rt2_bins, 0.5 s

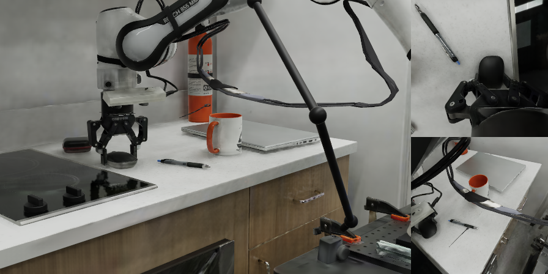R 634 334 9, 0 0 -100, 23 97 0, 67. Camera -412 1067 316, 70 -68 -20, -70 -72 0

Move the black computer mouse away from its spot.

0 128 128 135 128 126 129 1
